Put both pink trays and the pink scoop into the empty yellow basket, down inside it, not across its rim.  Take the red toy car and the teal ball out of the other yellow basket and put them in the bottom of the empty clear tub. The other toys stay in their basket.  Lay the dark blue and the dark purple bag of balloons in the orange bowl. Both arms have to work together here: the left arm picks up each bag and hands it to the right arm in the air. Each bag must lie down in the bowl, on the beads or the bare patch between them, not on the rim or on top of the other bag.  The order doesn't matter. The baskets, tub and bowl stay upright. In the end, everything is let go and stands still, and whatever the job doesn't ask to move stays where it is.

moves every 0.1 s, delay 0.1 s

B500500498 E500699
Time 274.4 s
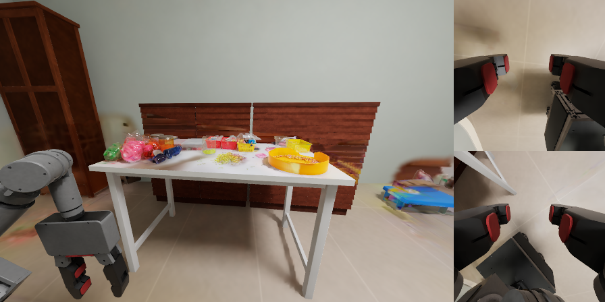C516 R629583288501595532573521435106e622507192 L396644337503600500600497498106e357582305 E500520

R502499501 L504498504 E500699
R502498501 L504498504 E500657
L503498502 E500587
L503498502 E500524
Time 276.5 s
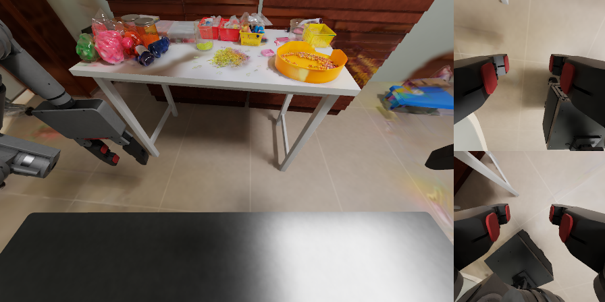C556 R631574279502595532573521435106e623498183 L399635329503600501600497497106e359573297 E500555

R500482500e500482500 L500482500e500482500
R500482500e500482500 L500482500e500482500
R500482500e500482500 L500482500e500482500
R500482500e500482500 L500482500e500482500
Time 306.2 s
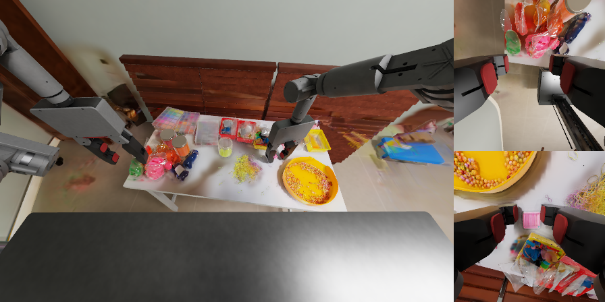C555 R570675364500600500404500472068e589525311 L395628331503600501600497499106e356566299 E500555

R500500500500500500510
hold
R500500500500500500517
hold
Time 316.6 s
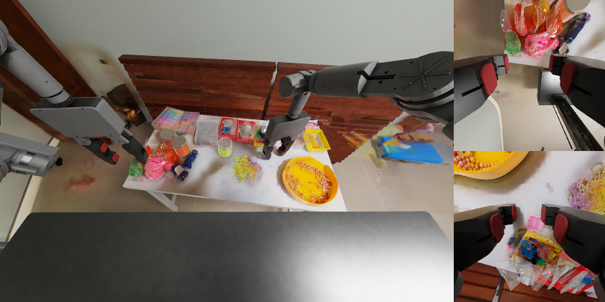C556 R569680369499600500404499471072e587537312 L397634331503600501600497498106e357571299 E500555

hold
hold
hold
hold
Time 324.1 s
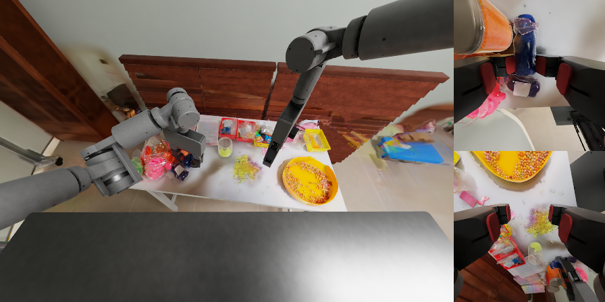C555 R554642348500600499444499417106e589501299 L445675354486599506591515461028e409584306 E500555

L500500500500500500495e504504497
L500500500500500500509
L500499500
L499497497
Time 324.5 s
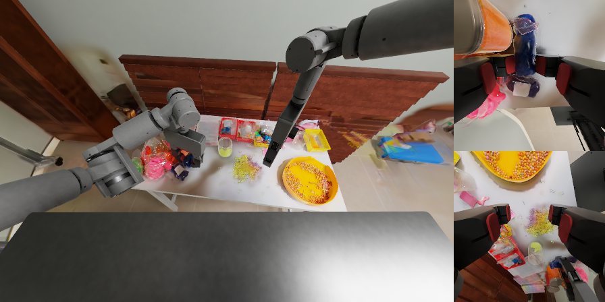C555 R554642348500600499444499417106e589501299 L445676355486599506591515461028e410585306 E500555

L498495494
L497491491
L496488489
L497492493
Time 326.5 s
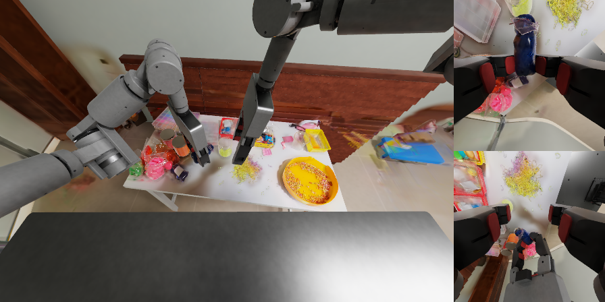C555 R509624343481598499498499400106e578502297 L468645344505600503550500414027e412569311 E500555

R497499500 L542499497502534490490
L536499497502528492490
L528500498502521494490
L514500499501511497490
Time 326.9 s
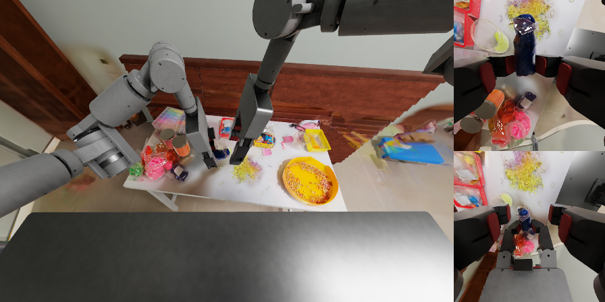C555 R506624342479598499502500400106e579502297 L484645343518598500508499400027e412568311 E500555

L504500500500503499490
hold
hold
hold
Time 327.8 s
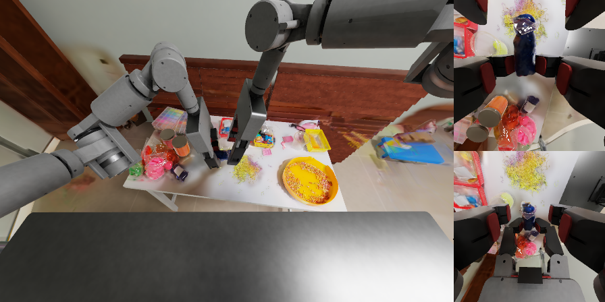C555 R504631345479598499501500400106e575507299 L486645343520598499502499400026e413568311 E500555

R493523501
R494520500
R495519500
R497510500499500500495
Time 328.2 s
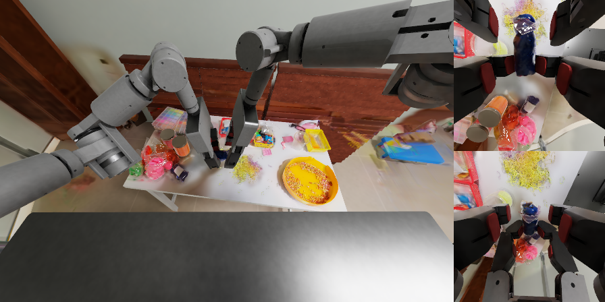C555 R501639346479598499502500400106e572512301 L486645343520598499502499400026e413568311 E500555

R499502500499500499495
R500500500500499499495
R500500499500499500495
R500500499500500500495
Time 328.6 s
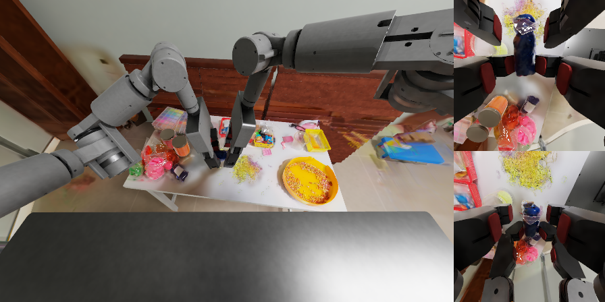C555 R500642347479598499502499400086e570515302 L486645343520598499502499400026e413568311 E500555

R500500500500500500495
R500500500500500500495e505501503
R500500500500500500495e505501503
R500500500500500500495
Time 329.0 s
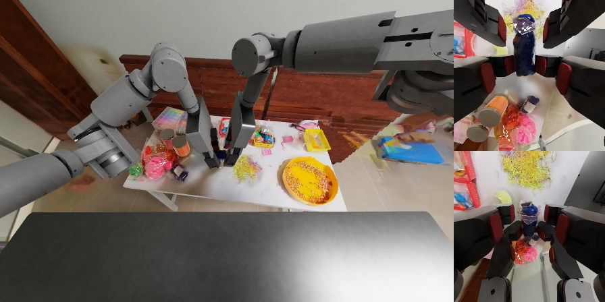C555 R500642346480598499503499400069e571515302 L486645343520598500502499400026e413568311 E500555

R500499500500500500495
R500500500500500500495
R500500500500500500495
R500500500500500500495
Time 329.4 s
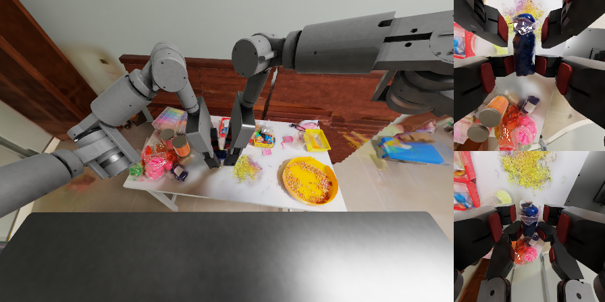C555 R500642346480598499503499400058e571515303 L487645343520598500501499400026e413568311 E500555

R500500500500500500495
R500499500500500500495
R500500500500500500495
R500500500500500500495 L500499500500499500486
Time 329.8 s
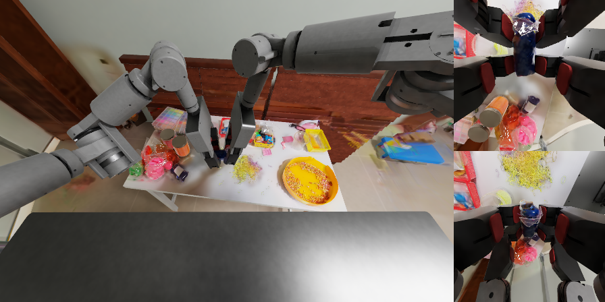C555 R500642346480598499503499400033e571516303 L487644343520598500501499400024e413568311 E500555

R500499500500500500495
R500499500500500500495
R500500501500501500495
R500500500500500500495
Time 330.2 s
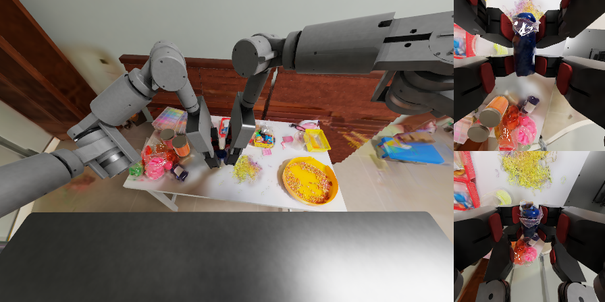C555 R500642346480598499503499400027e571516303 L487644343520598500501499400024e413568311 E500555

R500500500500500500495
R500500500500500500509
hold
R500499500500500500490 L500500500500500500514
L500500500500500500509
L500500500500500500531
L500500500500500500531
L500500501501501500525
R500500500500500500487 L500499500500501500525
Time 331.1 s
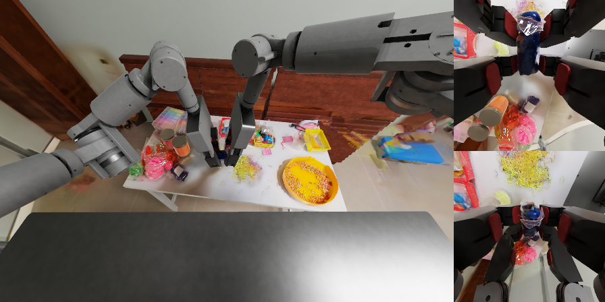C555 R500642345480598498503499400024e571515303 L487644343520598500502500400055e413568311 E500555

R510500500500500500488 L500499500500500500530
R521500500500500500488 L500500500500500500526
R535500502 L500499500500500499525
R544500501 L499498500500500500516
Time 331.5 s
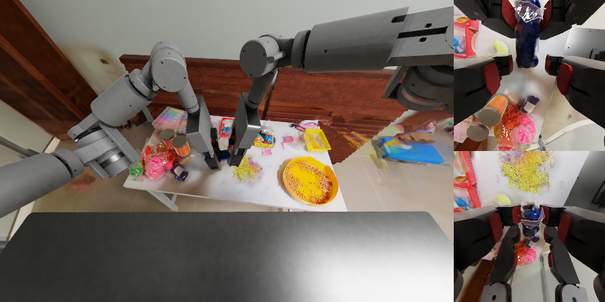C555 R506643346480598498503499400022e577513304 L487645343520598500502499400096e413568311 E500555

R553502501501500502490 L490489500500500500505
R558504500501500504490 L482480500
R563504500500501504490 L476483500499492500500
R565505500500501504490 L472489499497484502500
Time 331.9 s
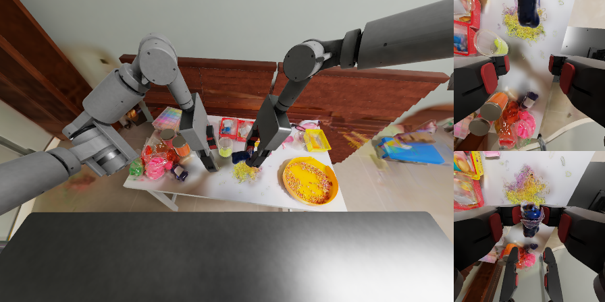C555 R528644346477597499503499400022e598507304 L482640343520598500504499400106e410567312 E500555

R565506500500500505490 L474499499495474503500
R565506499500500505490 L478507498494467503500
R566507499500501504490e553502483 L479511497494466503500
R566507498500501504490e549504481 L478512497494466503500
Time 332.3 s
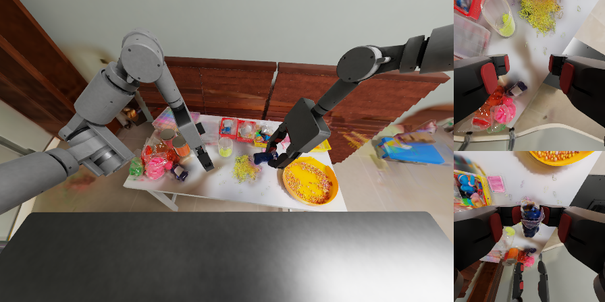C555 R555647346470595498503499400021e624507300 L472640341516599500542493410106e407569312 E500555

R564506498500501504490 L478512497495465502500
R564506498500501504490 L478511497495465503500e489511498
R565507498500501504490 L477512497495465503500e489508498
R566508498500500505490 L478511498496465503500
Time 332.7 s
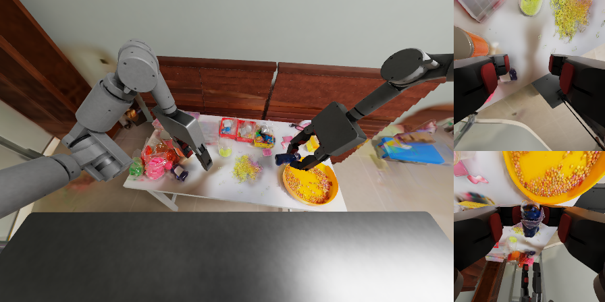C555 R578649346465594499502500400021e642510293 L465644340513599500578490438106e404574311 E500555

R559516498500500504490 L478512497496466503500
R551524497 L478512497497466503500
R535523497 L478512497497465503500e487509497
R520519499 L478511497497465503500e485506498
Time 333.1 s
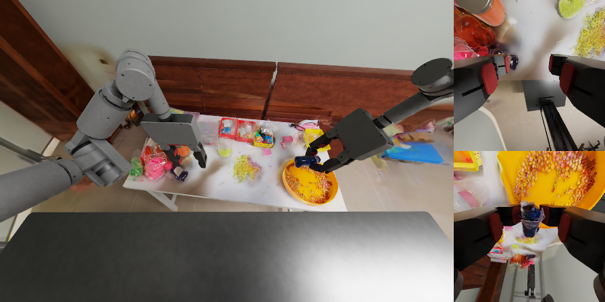C555 R606656346461592500502500400021e656520287 L454650339508600500599492492106e401580309 E500555

R509510499 L477511498498465503500
R502503499 L478512497498465503500
L478512497499465503500
L479511498499465503500e488508496
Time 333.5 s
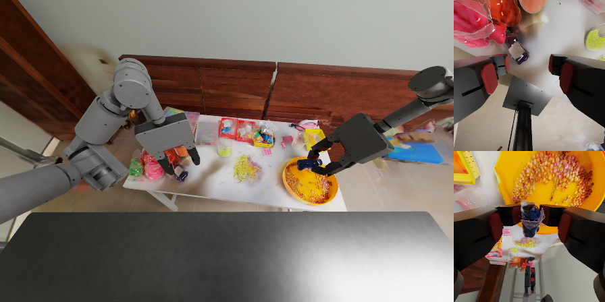C555 R609661345461592499502500400021e657523288 L445654337503600500590497543106e397584307 E500555

L482509498499471502500e485503498
L485508498500477502500
L492504499500488501500
L497501499500497500500
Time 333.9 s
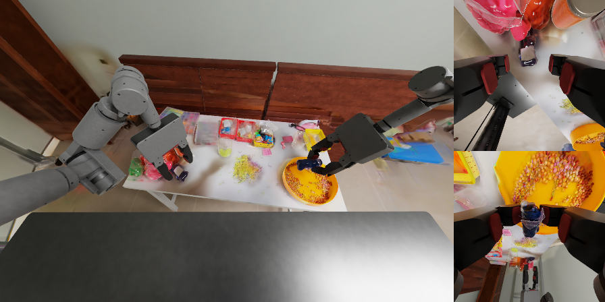C555 R609661345461592499502500400021e657523288 L438658336500600499568501574106e394587305 E500555

hold
hold
hold
hold
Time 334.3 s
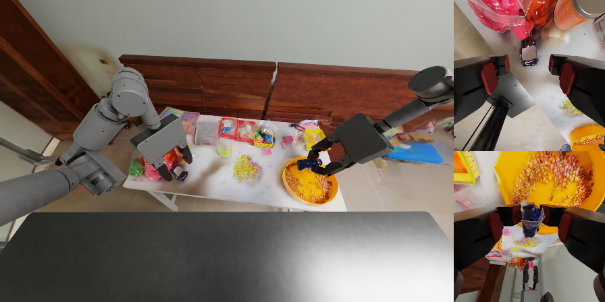C555 R609661345461592499502500400021e657523288 L438658336500600499567501574106e394587305 E500555

R502510497
R502520492
R502523491
R503524492
R502520496
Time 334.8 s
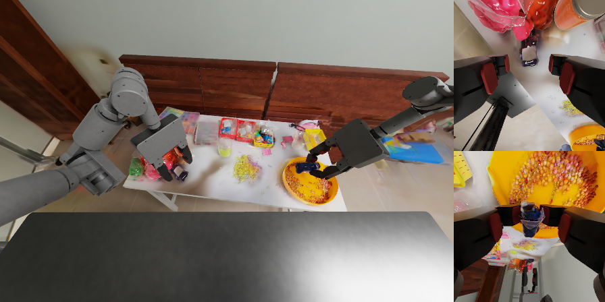C555 R609667344460592499502500400021e658525288 L438658336500600499567500574106e394587305 E500555

R500516498
R500508500
R500502500
hold
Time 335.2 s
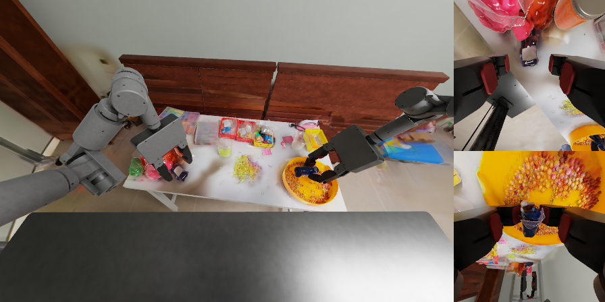C555 R610673342461592499502500400020e658528290 L438658336500600499567500574106e394587305 E500555

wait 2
R500500499500500501514
R500500499500500501513
R500498500500500500525
R502495500500500500525
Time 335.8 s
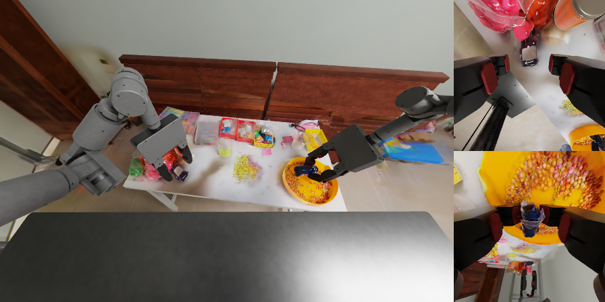C555 R609673342460592499503500400020e658529290 L438658336500600499567500574106e394587305 E500555

R507484499
R511473499500500500508
R512472501500500500511
R512474501500500500518
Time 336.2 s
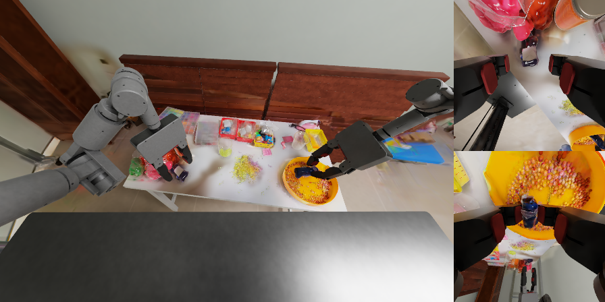C555 R611666342460592499502500400039e659525287 L438658336500600499567500574106e394587305 E500555

R510478500500500500523
R508481500500500500524
R507482499500500501528
R508483500500500501539
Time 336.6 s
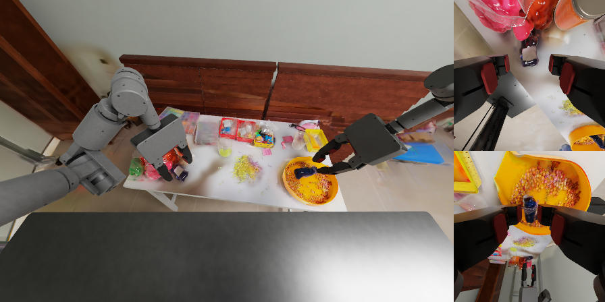C555 R615657342460592499502499400067e660522284 L438658336500600499567500574106e394587305 E500555

R508483500500500500526
R507483500500500500522
R503490500500500500507
R501497500
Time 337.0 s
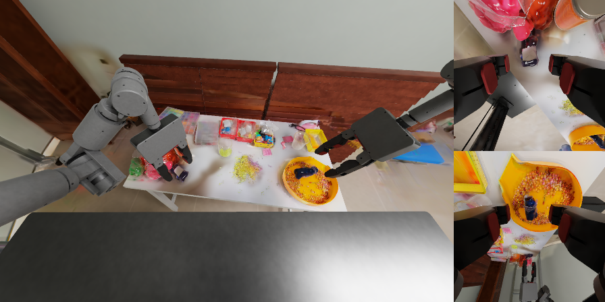C555 R618651342460592499502499400106e661520282 L438658336500600499567500574106e394588305 E500555

hold
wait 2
L501503499500500500495
L502507498500500500495
L502509499499499500495
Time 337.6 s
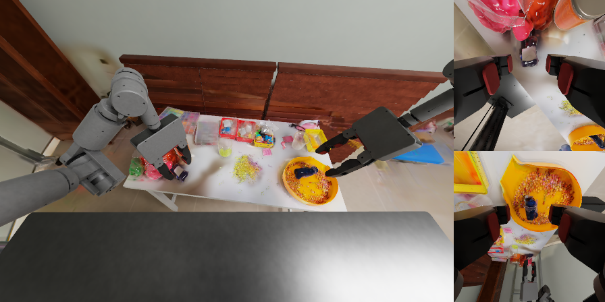C555 R619650342460592499502500400106e661520281 L438659336500600500567500574099e394588305 E500555

L501509499499499501495e494496501
L501515499500500501495e491500499
L501521498500500500495
L500526500500500500513
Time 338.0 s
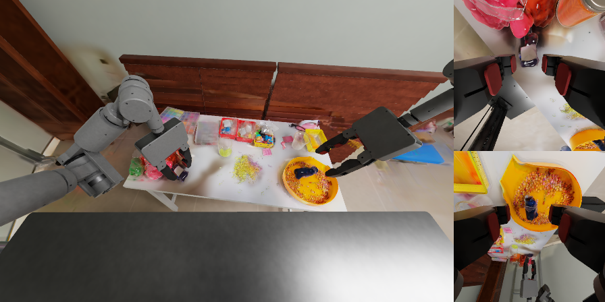C555 R619650342460592499502500400106e661520281 L439664336500600499566501575081e392589304 E500555

L499529500
L500525499500500500512
L500520499
L500510500500500500495
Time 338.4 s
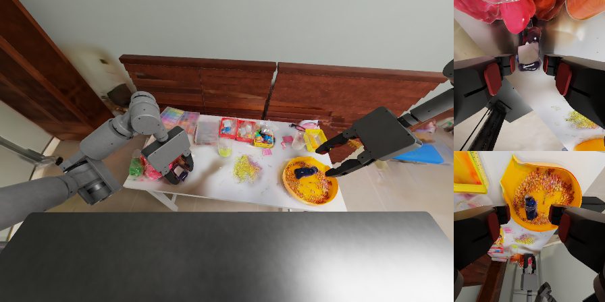C555 R619650342460592499502500400106e661520281 L439674335500600499566501575081e390593301 E500555

L500503500500500500495e505507496
L500500500500500500495e507507496
L500500500500500500495
L500500500500500500495
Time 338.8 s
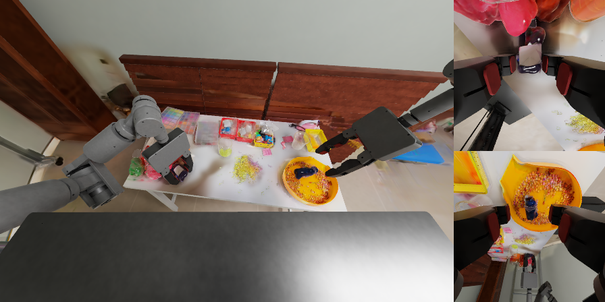C555 R619650342460592499502500400106e661520281 L438677336499600499566501575068e391596300 E500555

L500500500500500500495
L500499500500500500495
L500499500500500500495
L500500500500500500495
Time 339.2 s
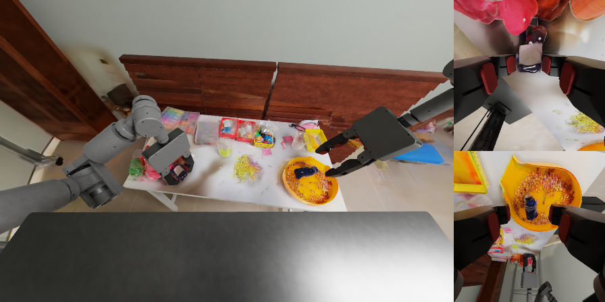C555 R619650342460592499502500400106e661520281 L438677336499600499566501575052e391596300 E500555

L500500500500500500495
L500500500500500500495e504504497
L500499500500500500495e505504497
L500500500500500500495
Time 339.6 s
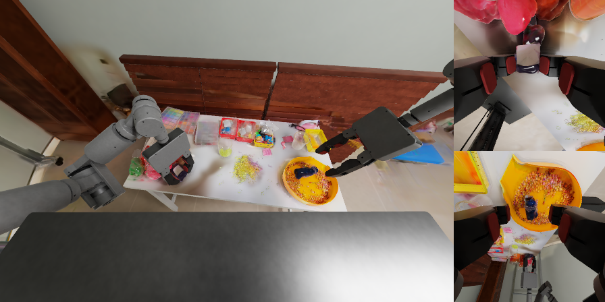C555 R619650342460592499502500400106e661520281 L438677336499600499566501575039e392597299 E500555

L500500500500500500495
L502497498500500500495
L504494496500500500495
L507490494500500500509
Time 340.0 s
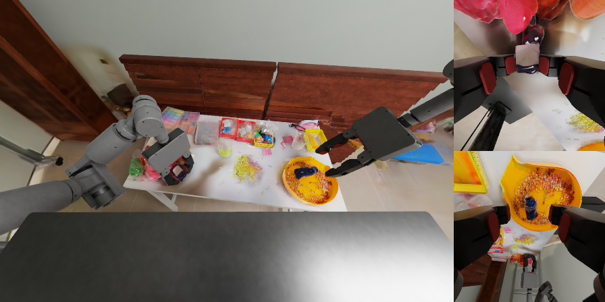C555 R619650342460592499502500400106e661520281 L439676335499600499566501575037e393597299 E500555

L509488493
L506493495
L501498498
hold
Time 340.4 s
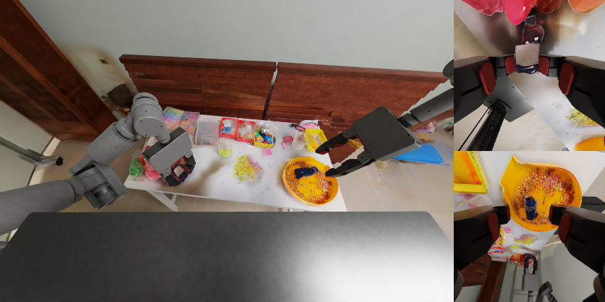C555 R619650342460592499502500400106e661520281 L442673333499600499566501575037e395597300 E500555

hold
hold
R489495500 L502488499500500500490
R477490500 L503476498
R462482501 L503466498
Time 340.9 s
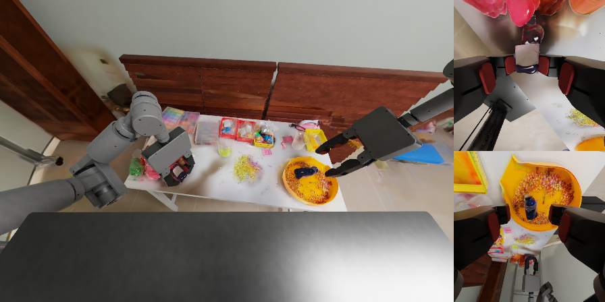C555 R618650342460592499501499400106e661519281 L441672332498600499566502575036e396596300 E500555

R451477501 L504462497
R444474501 L509455497e504465519
R442474502 L513450498500502500490e504455521
R441475502 L516465501500518498490
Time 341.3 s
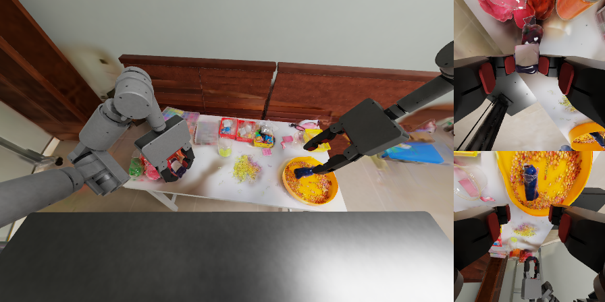C555 R596640342460592499502499400106e655511282 L444653331499600499566501575036e399586306 E500555

R441476501 L517484503500532497490
R439479501e462474511 L519495505501537496490
R438482501501500498500e454473513 L521498507502537496490e497485505
R436486501500500496500 L523499507502537497490e501487504
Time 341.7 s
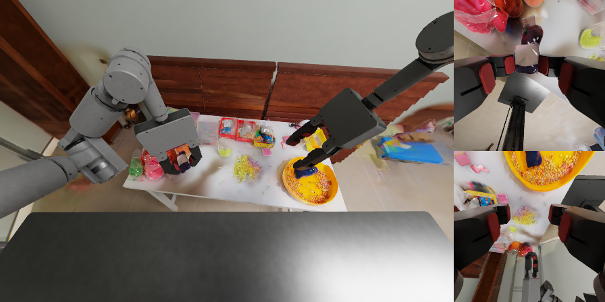C555 R571631342461592499502499400106e641502286 L453646333504600499592497539036e400576310 E500555

R436489501500499494500 L524499507502537497490
R436492500500499494500 L524499507503537497490
R435494500501500495500 L524499507503537496490
R435495500500500494500 L524499507503537496490e511499500
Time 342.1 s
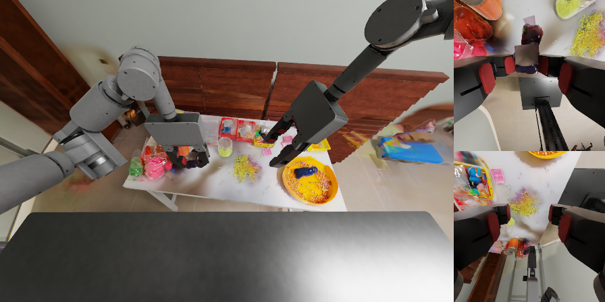C555 R545627342468595499502499400106e618495292 L461647336508600499599492485036e401571312 E500555

R435494499500499494500 L523499507504536497490e513501499
R438495499500499495500 L524499507505536497490
R442496498500500495500 L524500507505537496490
R455497498500500496500 L524499508506537496490
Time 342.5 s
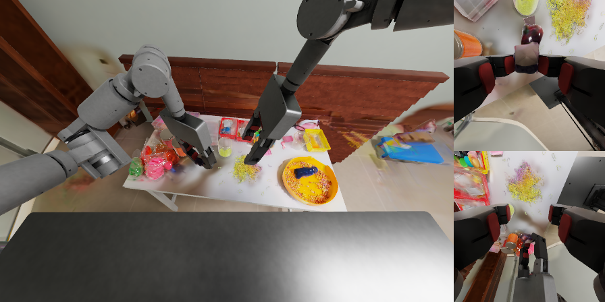C555 R519624343476597500501500400106e592496295 L471647339512599499575490435035e405570312 E500555

R467498497500499497500 L523499507506536497490
R485500497 L524500507506536497490e514499498
R497501500 L525499507506537496490e514501498
L520499507506531497490
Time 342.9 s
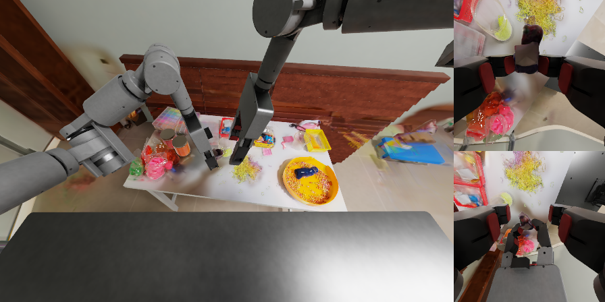C555 R506623341479598500502500400106e578500295 L481646342517599500530494405035e409567312 E500555

L516500505505524498490
L509499502503513499490
L503499500501503499490
hold
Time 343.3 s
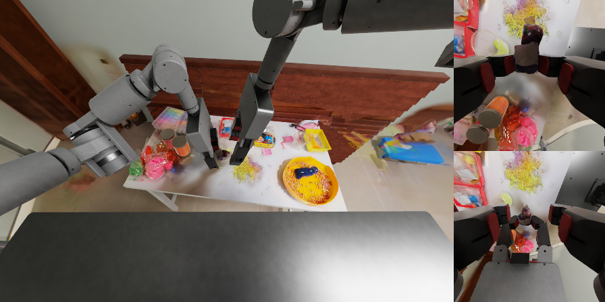C555 R506623341479598500502500400106e578500295 L486646344520598500502499400035e411567312 E500555

hold
hold
hold
R496509503
R492518506
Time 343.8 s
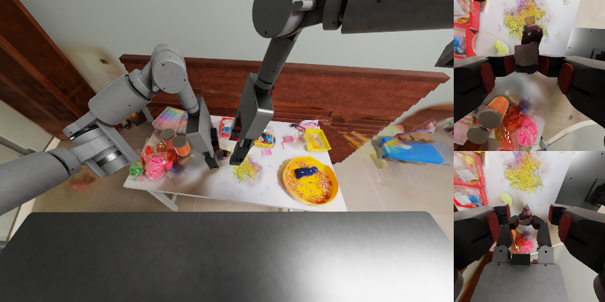C555 R506623341479598500502500400106e578500295 L487646344520598500502500400035e411567312 E500555

R490524508
R488526507499500500500
R490525504
R493523501
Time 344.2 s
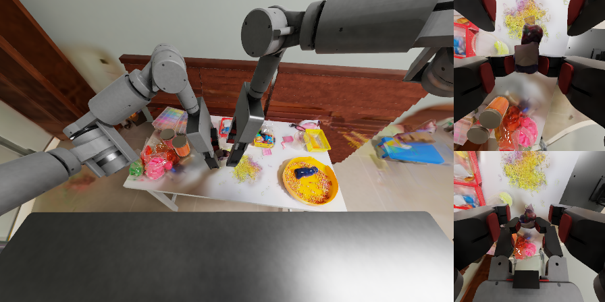C555 R503633345479598499501499400106e573507298 L487646344520598500502500400035e411567312 E500555

R494520500
R495518500
R497510500500500500495e502508506
R499503500500500500495e505504505
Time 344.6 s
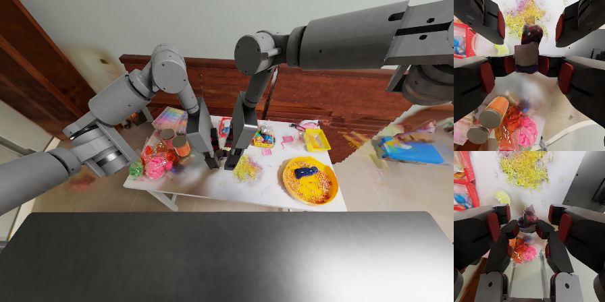C555 R501641345479598499502499400099e571512300 L487646344520598500502500400035e411567312 E500555

R499500500500500500495
R500500500500500500495
R500499500500500500495
R500499500500500500495
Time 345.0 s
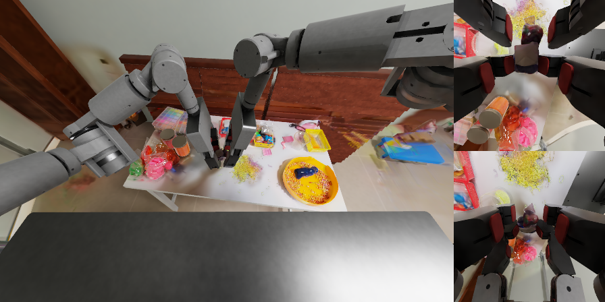C555 R500641344479598499502499400082e571513301 L487646344520598500502500400034e411567312 E500555

R500500500500500500495
R500500500500500500495
R500499500500500500495
R500499500500500500495e505502503
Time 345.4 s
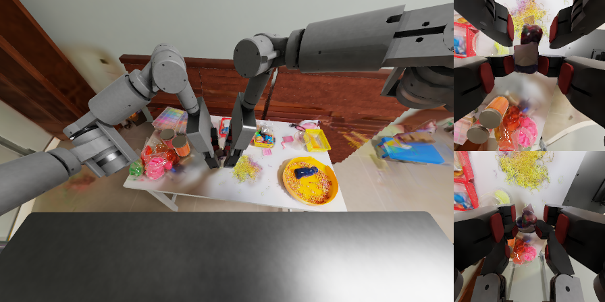C555 R500642344479598499502499400060e571513301 L487646344520598500502500400034e411567312 E500555

R500500500500500500495e505502504
R501501500500500500495
R500500500500500500495
R500499500500500500495 L500500500500500500478
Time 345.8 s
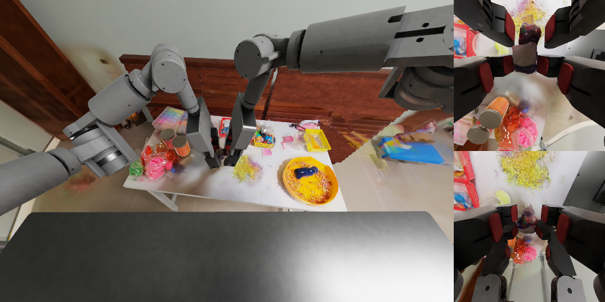C555 R500642345479598499502500400043e572513302 L487646344521598500502500400033e411567312 E500555

R500500500500500500495 L500500501500500500478
R499500500500500500495 L500500500500500500480
R500500500500500500495 L500500500500500500480
R500499500500500500495 L500500500500500500482
